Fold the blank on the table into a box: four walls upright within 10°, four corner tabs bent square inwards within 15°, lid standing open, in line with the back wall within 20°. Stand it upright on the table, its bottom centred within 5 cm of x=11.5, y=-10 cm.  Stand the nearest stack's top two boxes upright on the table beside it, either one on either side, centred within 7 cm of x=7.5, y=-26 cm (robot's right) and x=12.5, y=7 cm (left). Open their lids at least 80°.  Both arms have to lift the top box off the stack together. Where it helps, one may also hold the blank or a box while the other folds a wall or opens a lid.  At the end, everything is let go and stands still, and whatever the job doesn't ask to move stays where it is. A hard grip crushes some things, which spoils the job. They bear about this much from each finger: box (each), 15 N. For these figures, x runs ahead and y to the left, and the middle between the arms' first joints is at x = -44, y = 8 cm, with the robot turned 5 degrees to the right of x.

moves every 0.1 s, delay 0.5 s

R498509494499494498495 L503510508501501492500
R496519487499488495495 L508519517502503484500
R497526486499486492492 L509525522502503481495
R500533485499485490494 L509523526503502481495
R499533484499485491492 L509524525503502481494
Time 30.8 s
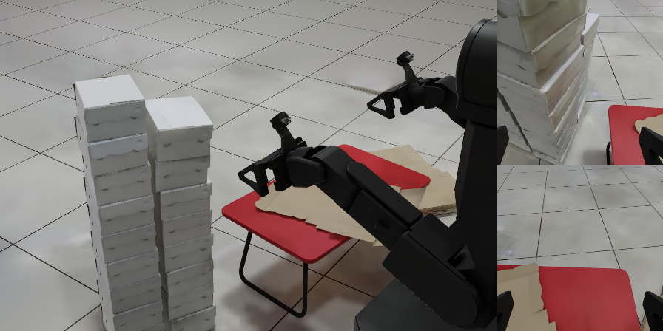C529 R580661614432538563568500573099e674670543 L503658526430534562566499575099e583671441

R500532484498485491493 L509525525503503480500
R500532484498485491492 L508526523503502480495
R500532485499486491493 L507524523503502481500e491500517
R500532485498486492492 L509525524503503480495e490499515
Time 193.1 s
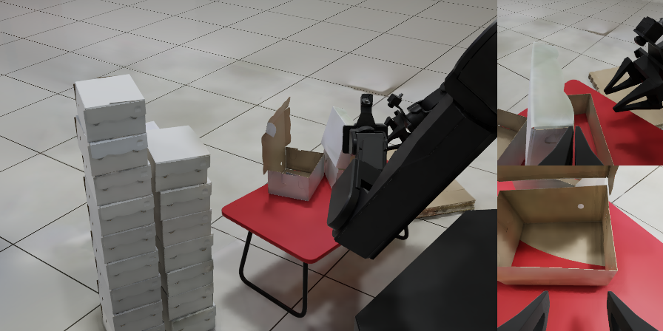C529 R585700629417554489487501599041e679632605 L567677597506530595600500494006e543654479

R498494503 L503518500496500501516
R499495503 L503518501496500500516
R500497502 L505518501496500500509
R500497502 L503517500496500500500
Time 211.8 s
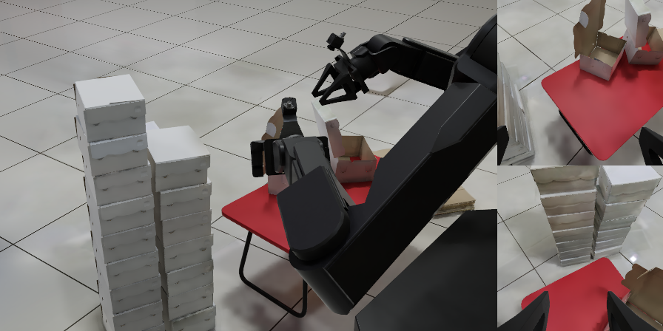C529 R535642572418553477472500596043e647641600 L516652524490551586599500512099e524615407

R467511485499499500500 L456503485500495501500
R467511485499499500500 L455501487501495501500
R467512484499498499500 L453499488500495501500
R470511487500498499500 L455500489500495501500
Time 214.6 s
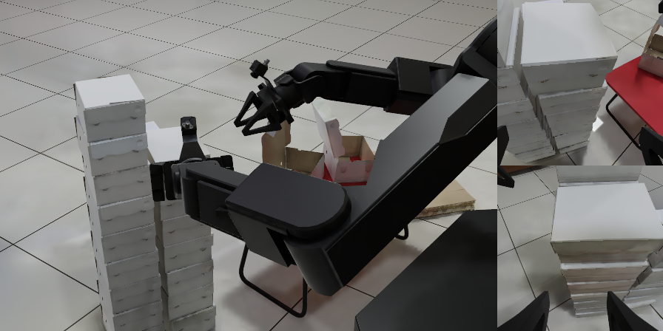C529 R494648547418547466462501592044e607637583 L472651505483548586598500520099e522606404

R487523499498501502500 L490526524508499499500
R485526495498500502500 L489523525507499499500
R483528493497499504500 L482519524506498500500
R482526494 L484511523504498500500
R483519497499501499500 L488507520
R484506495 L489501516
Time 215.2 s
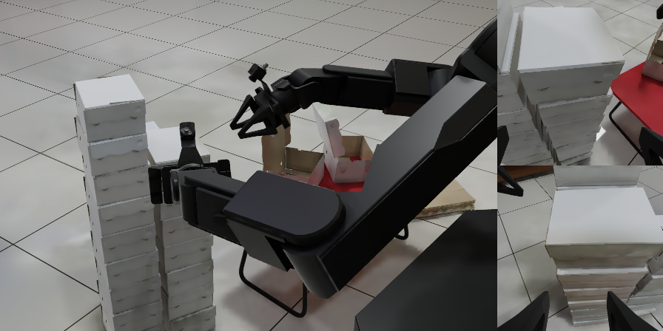C529 R491650547416542465461500592044e606636582 L471655510482541589598501519099e521611408

R486501494 L488500517
R492501495e489488499 L493501511
R494501496e491489500 L502502507
R495502498 L508502503
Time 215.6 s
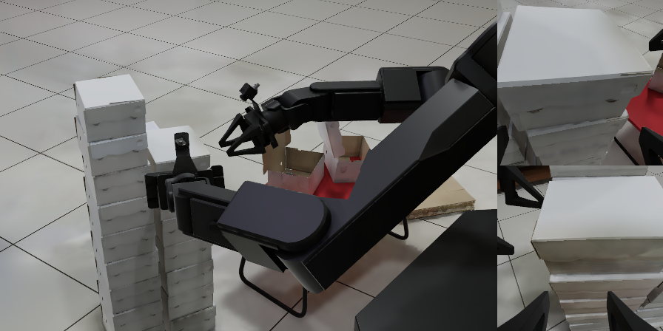C529 R485659545415537463461501592044e601635578 L466662520482534592598500520099e519620419

R494502500 L512499505
R494500496 L515497507
R495498494 L514500505
R495498495 L512499504
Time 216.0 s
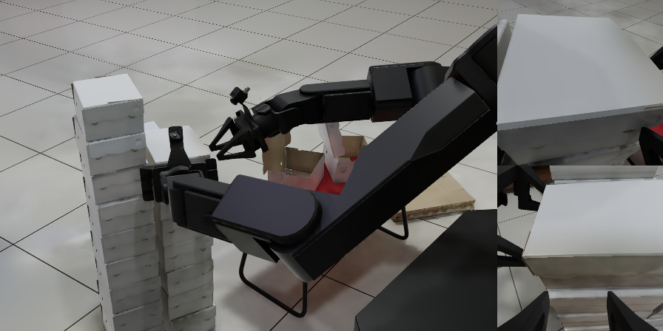C529 R480660543415536463461501592044e597632576 L463661526481534592598500520099e517621425

R495499497 L512499505
R495500496 L513498505
R496499496e494491500 L512498505
R498499496e495493501 L512499505
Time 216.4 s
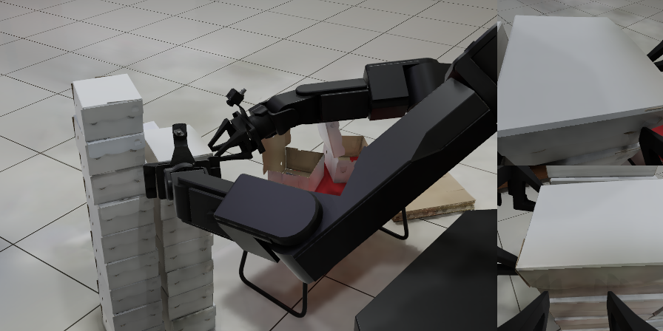C529 R478660543415537463461501592044e594629575 L465661528480535591598501521099e517622425

R500499496 L513498505501503499500
L513498505501503500500
L513497505502503500500
L513498505502503499500
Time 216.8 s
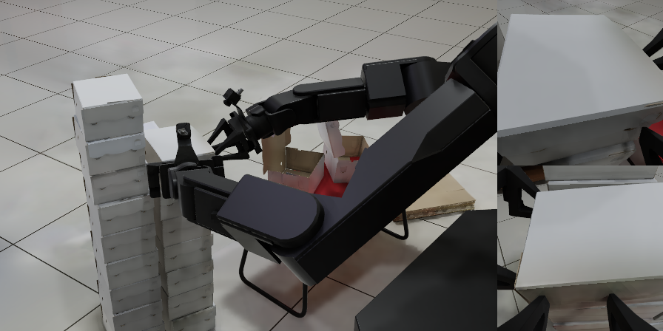C529 R477660543414537464461501592044e593628574 L466661528478535591597501523099e518622425

L513498505502503499500
L513498505501504500500
L512498505501503500500
L511498505501503500500
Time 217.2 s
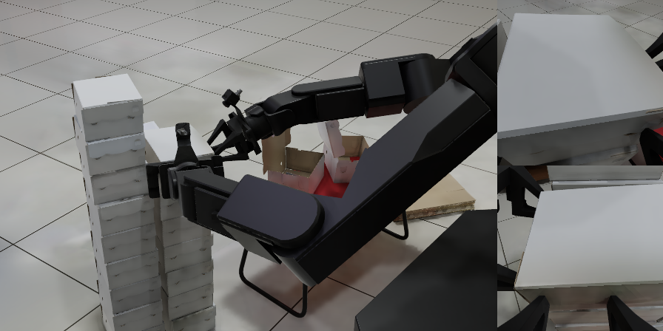C529 R477660541415537463460501592044e592626575 L465661528477536591597501524100e518622424

L511498505501504500500
L511498505501504500500
L511498505501503499500
L511498505501503499500
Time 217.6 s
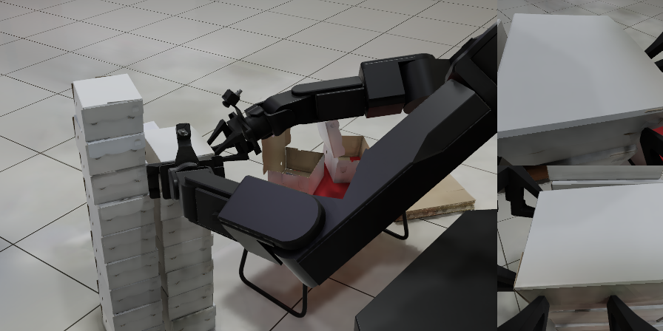C529 R477660541415538463460501592044e592626575 L465661528477535591597501524100e518623424

L511498505501503500500
L511498505501503500500
L511498505501504500500
L511498505501504500500
R500493499 L511491505501503500500
R501486500 L512484505501503500500
R508480500 L520479506502504500500
R514477499 L526480506502504501500
R515479494498498504500 L526487505501503500500
R512486492497499503500 L523493504500503500500
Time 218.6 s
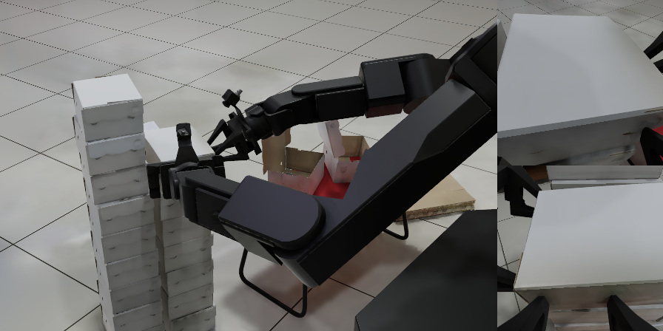C529 R477660542415538463460501592044e592626575 L466661528477536591597501524101e518623424

R508489490497499502500 L519495503501503500500
R507487490497498503500e506501506 L517494503501504500500
R508488492497498503500e506499507 L518495503501503500500
R509491492 L519495504501503500500
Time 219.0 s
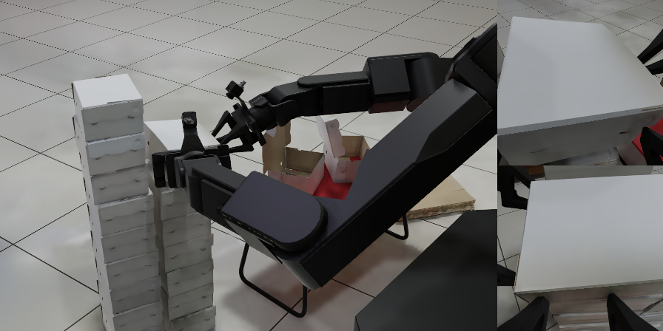C529 R480656544415540465461498592044e595627579 L469656529477535591597501524101e519622422

R506491492 L516496503501503500500
R503491491 L513496502501503500500
R501493491 L511498502500503500500
R500493491 L511498502500503500500
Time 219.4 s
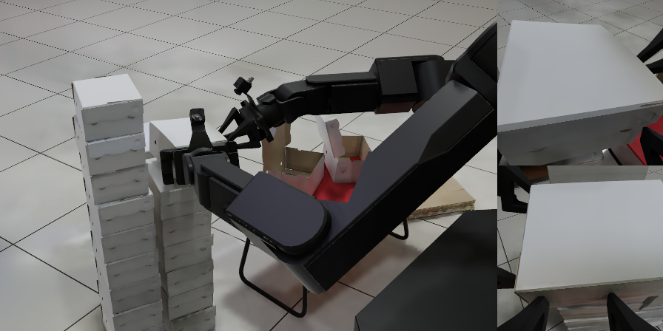C529 R484655545415539465462500593044e599629581 L473655530477535591597501524101e520622420

R500493491 L511498502500503500500
R500494491 L511498502501503500500
R501494491 L510498502501503500500
R501494491 L510499502500503500500
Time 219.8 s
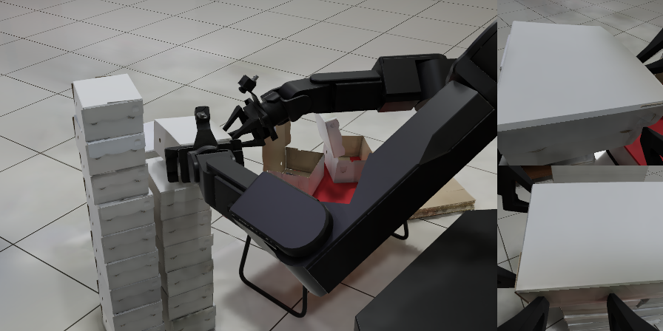C529 R485654545415539465461499592044e601629583 L475654530477535591597501524101e520622419

R500493491 L510499502500503500500
R500493491 L510498502500503500500
R500493491 L510498502501503500500
R501494491 L510498502501503500500
R500494491 L510498502500503500500
R500493491 L510498502500503500500
R515494496498500501500 L524499507501505500500
R529495500498502501500 L538499513501506500500
R530495498498501502500 L540500513500507500500
R531497500498501502500 L541500515501507499500
R532493503498502503500 L542501517501506499500
R528491501498501503500 L539503516501506499500
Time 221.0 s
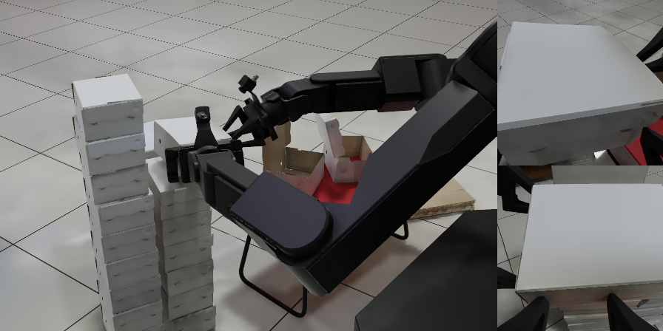C529 R486654545415539465462499592044e602630584 L475654530477535591597501524101e520622419

R530498504499502502500 L542505517501507499500
R531499507499503502500 L543506516501507499500
R528498502 L540505515501506499500
R528505505499502501500 L541513515500506498500
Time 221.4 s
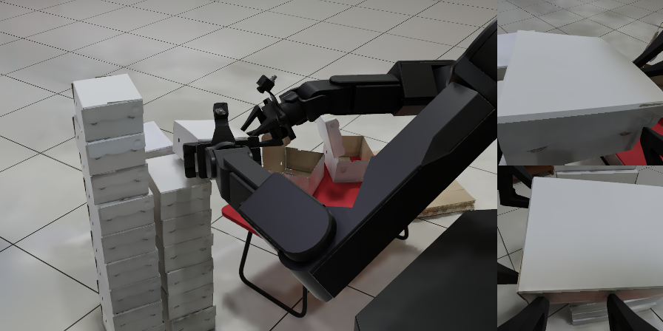C529 R495655548414540468465500594044e610635588 L483653533481535592598501520101e521624419

R528510507500503501500 L540517515501507498500
R524509504 L536516513501507498500
R521516504499502501500e525514496 L535523512500506498500e511520509
R520521505499503502500e525515493 L532526512501505499500e512521510
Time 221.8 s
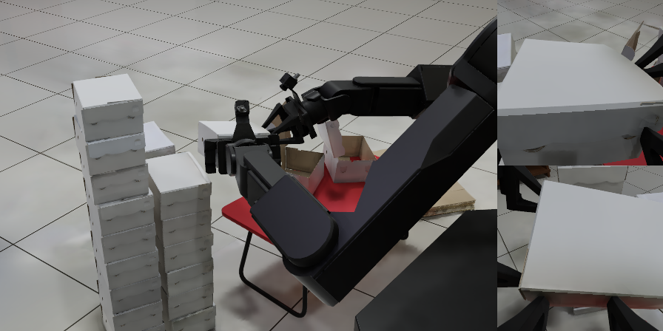C529 R508655551412539471469501595044e623640591 L495655538485535592599502516101e523627420

R517518503498502501500 L529525511501505496500
R517521503499502500500 L529531510500505497500
R515522504500502502500 L527533510500505499500
R514522502 L527534508499505496500
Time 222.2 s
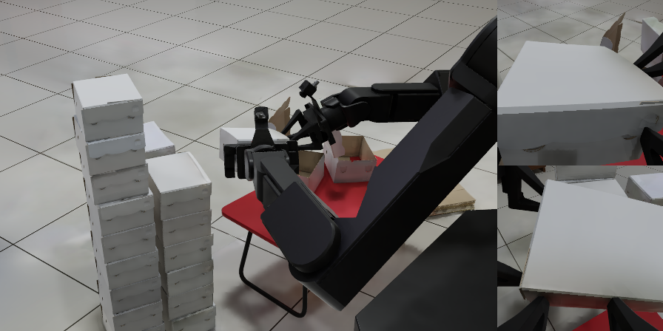C529 R517661554412539474472500596044e633644593 L504660542489536593599502511101e525632423

R515529503499502499500 L528538507498505496500
R514531503499502500500 L527539508499504498500
R513527503 L525535508499504497500
R511531503500502498500 L525539505498504496500
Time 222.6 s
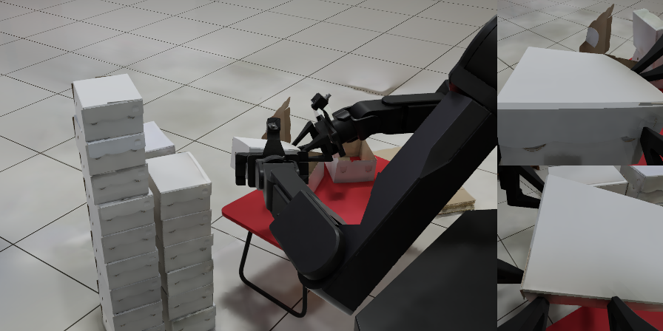C529 R523669557410537477475500597044e640648592 L510667546491533594600504508101e527637426

R508530501 L521538503498503498500
R506530500 L519537504498503497500
R503518499e502507491 L518527502498503497500
R501515498e501507491 L515524500498502498500e509510506
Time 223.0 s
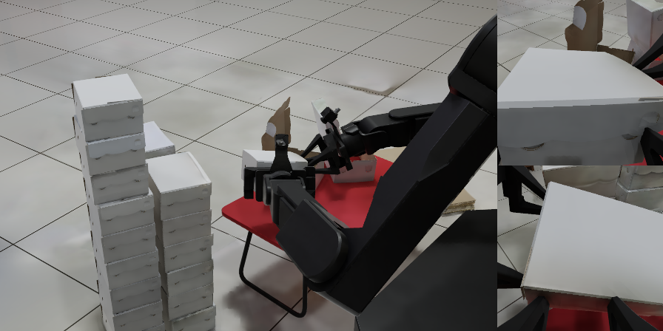C529 R528679559409536480479500598044e646650590 L515678548494533594600503505101e530641430

R498511496 L513521501e509510505
R497512496 L511522501499501497500
R497509495 L511519501
R497507493 L510516501
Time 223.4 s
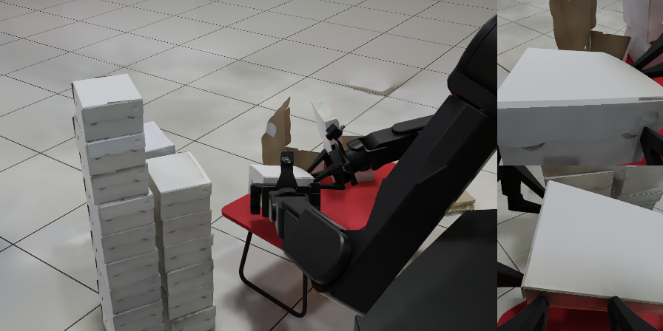C529 R531688561409537481480500598044e648651589 L517687550496533594600502503101e531645433

R498506493 L511516501
R498506493 L511516501
R497506492 L511516501
R497506491 L511516500
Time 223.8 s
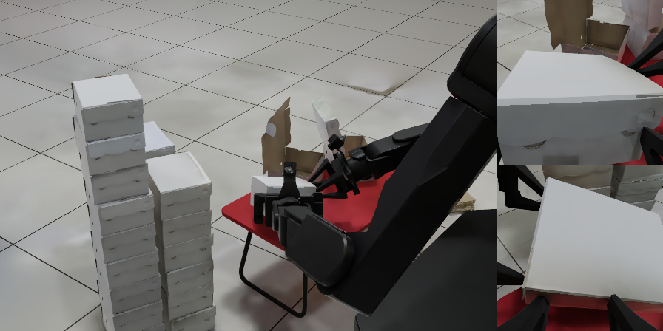C529 R533695562410539482480500598044e649653587 L519694550497534594600502502101e533647435

R497502491 L510513500
R497500491 L511510501
R497498491 L510508501
R496498491 L510508501
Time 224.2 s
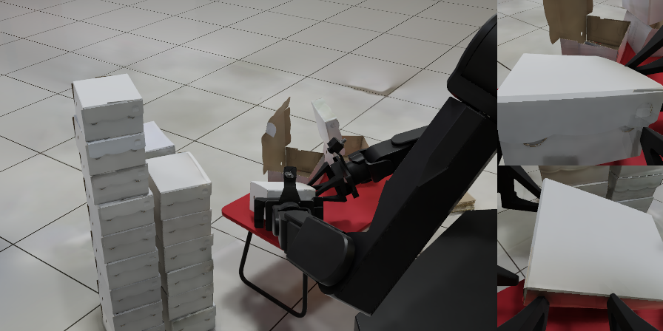C529 R533698563409538483481499598044e648653587 L519697550497534594600502503101e534648436

R496498491 L510508501
R497498491 L510508501
R497497492 L510506501
R496495494 L509503502
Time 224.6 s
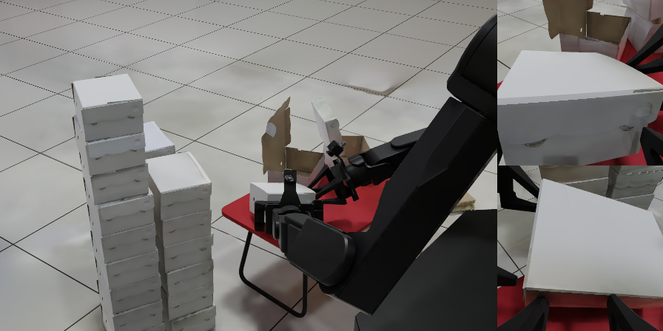C529 R533700563409538483481499598044e648653586 L520699550497534594600502503101e534648437

R496495494 L508502502
R496495495 L508502502
R496495495 L508502502
R496495495 L508502502
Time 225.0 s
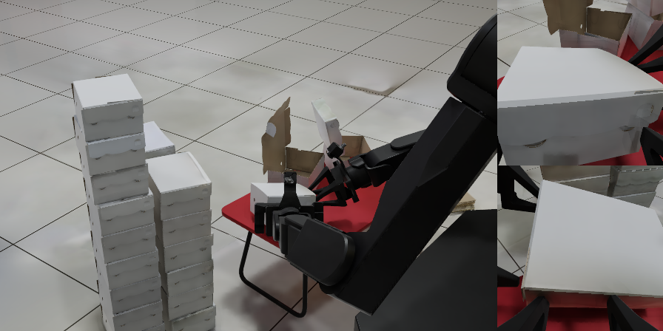C529 R533701562410539483481500598044e648654586 L520700550497535594600502503101e534648437

R496495495 L508502502
R496495495 L508502502
R496495495 L508502502
R496495495 L508502502
R496495495 L508502502
R496495495 L508502502
R496502495 L508510502
R496508495 L508517502
R497510495 L509519501
R497508496 L509516502
R496506497 L508512503
R496505497 L508511504
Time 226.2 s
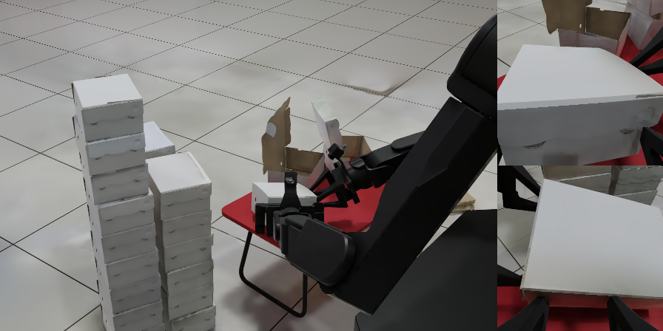C529 R534701562410539482481500598044e648654585 L520700550497535594600502502101e534649437

R496504496 L507509503
R496501497 L508506503
R496501496 L507506504
R496501497 L507506504
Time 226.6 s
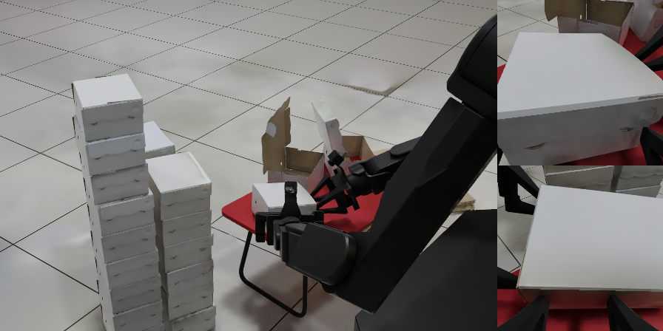C529 R534706561410539482480500598044e647655584 L520706549497535594600501503101e535650439

R496503497 L507508504
R496500496 L507506503
R495498496 L507503503
R495495496 L507501504
